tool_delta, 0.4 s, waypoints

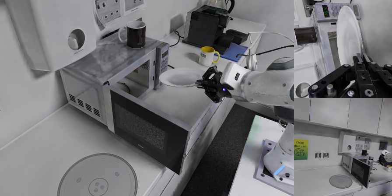R 199 472 643, -48 49 73, 24 87 -43, 5. Camera 745, 1 65 76, 100 -2 0

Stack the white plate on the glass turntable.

R440475455504490493495
